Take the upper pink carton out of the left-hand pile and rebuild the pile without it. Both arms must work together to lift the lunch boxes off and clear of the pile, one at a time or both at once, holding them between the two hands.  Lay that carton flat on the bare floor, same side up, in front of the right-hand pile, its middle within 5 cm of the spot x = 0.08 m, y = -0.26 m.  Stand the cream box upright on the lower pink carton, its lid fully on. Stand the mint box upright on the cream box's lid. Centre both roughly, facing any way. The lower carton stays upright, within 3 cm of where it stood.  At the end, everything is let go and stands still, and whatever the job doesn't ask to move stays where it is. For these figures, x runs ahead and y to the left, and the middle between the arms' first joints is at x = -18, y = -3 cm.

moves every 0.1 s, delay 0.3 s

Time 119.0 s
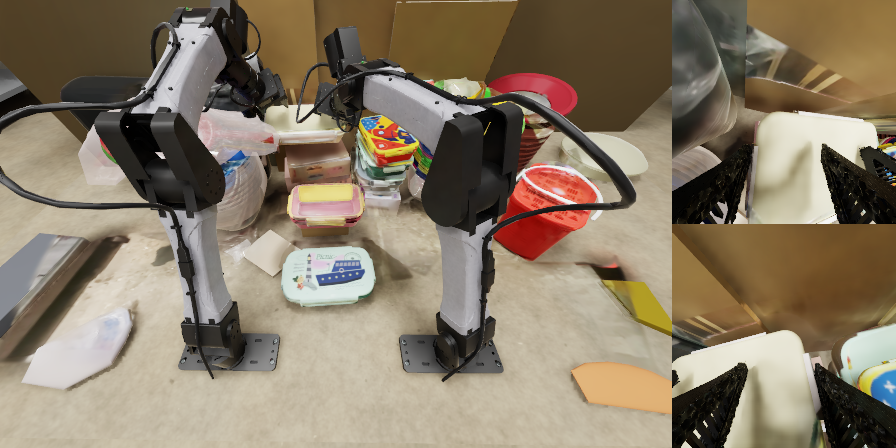C552 R497572406480557580594534500072 L456571403522578559591462516072

R469471491508489511500 L513484494503506499500
R469471491508489511500 L513485494503506499500
R469466490510489512500 L513482498506506502500
R470461489511488512500 L513479501509507504500
R473453488514488513500 L516474500511507505500
R476446487516488513500 L519469498512507505500
R479435486520488513500 L520459497516506505500
R482428485522488514500 L520451497519505506500
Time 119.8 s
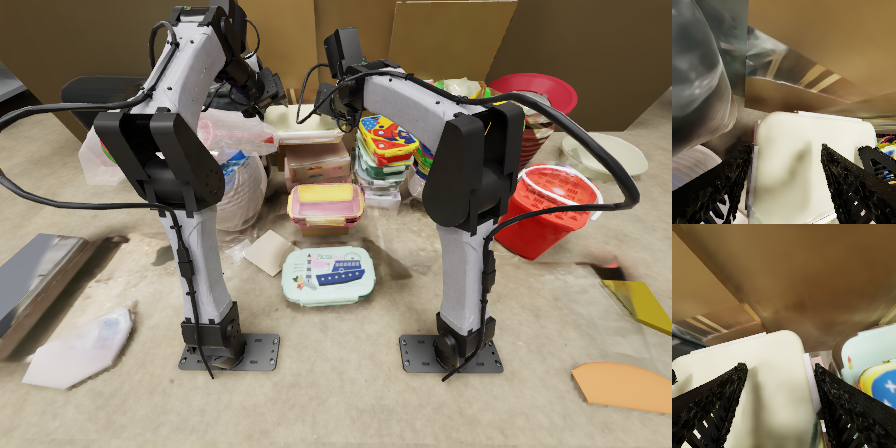C552 R496572405479556581594534500072 L456570403522577559591462516072

R484419483525487515500 L522438495522505505500
R481430485522487513500 L519449498519505505500
R483426483524487513500 L520443497520505504500
R485438472519488511500 L520453486514505504500
R489447460514490509500 L522460473510505504500
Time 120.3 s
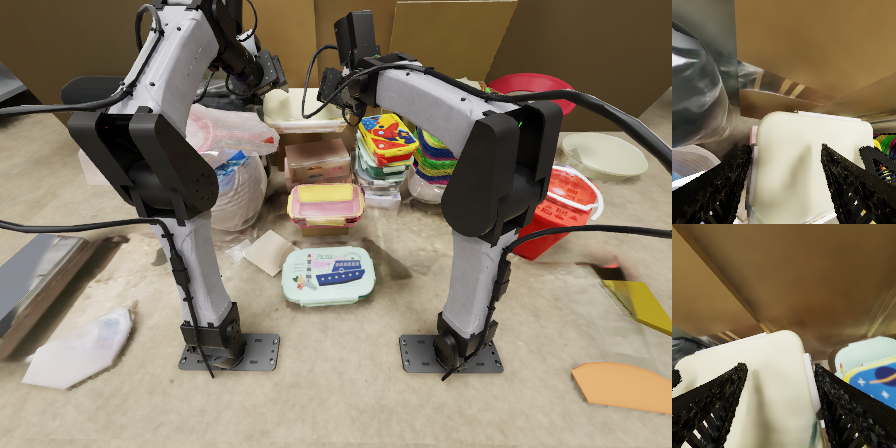C552 R500557403476541588591541505072 L460555400523567570592461508072

R490452455510491508500 L522464465507505503500
R489459450506492508500 L520474456502505503500
R488473447501492506500 L518487454497504503500
R487489444496492505500 L516502455492503503500
R488497444493492504500 L515509455489503503500
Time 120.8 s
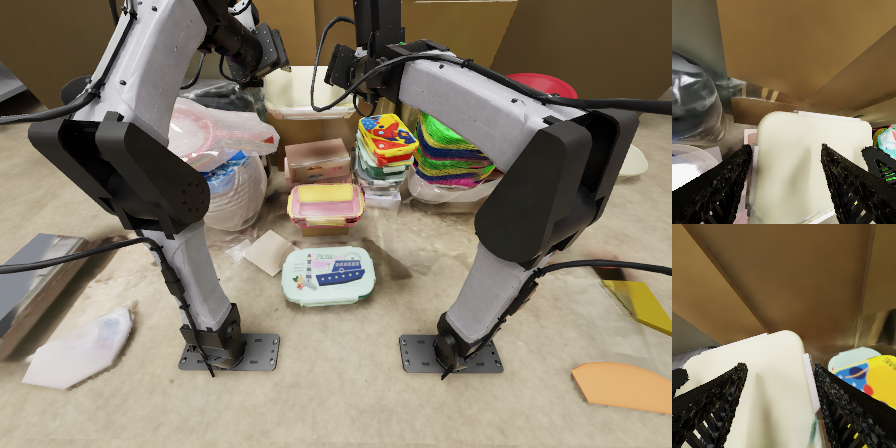C552 R506544392475532591589544508072 L465543390526561575591460501072

R489499444491492504500 L515511454488503503500
R489499444491493505500 L514509453489503503500
R489499444491493505500 L514508452489503502500
R489502443491493505500 L514506452490503502500
R490504446491493505500 L513505454490503502500
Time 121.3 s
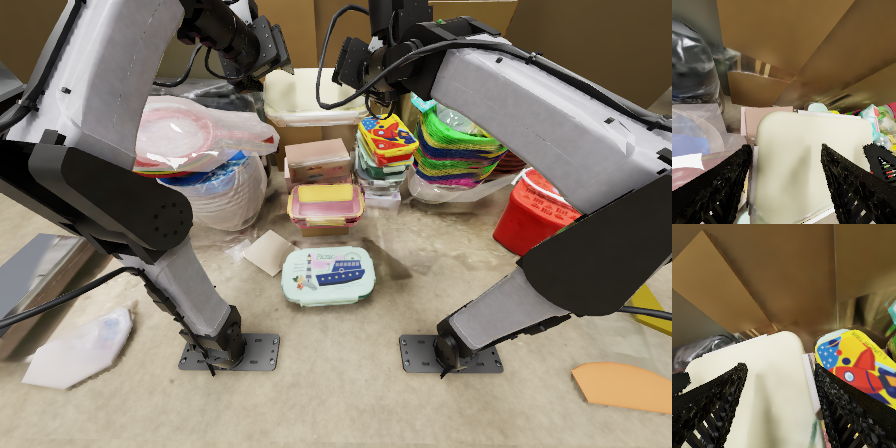C552 R510543374477542588590543502072 L469544373528569566591459505072

R490510447491494506500 L513510455491503502500
R489514449491494506500 L512514456492503502500
R488517451491495506500 L510515458493503502500
R486520454493495507500 L510513465497503501500
R485523457494496508500 L510513472501503500500
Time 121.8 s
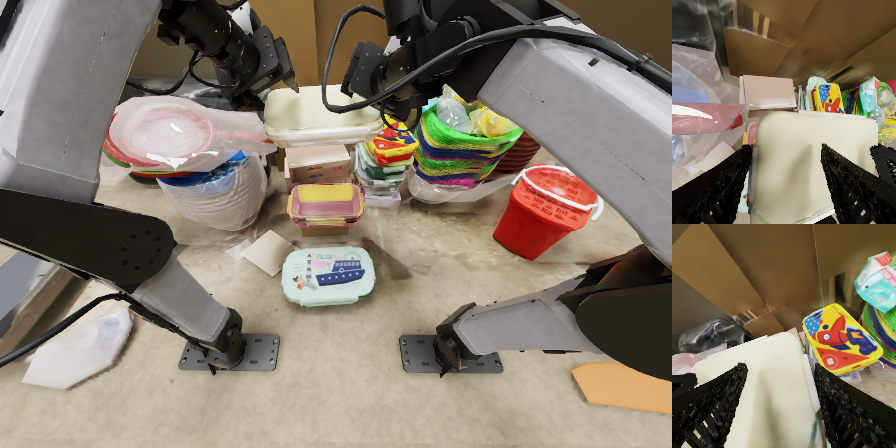C552 R513544356479551583590542497072 L473547356530577557591459508072

R485526460495497508500 L511514477504503499500
R482525466498498510500 L510515483507503498500
R480523471502499513500 L509515488510502498500
R478521475504499515500 L509516492511502498500
R477520478505500516500 L509514495513502497500
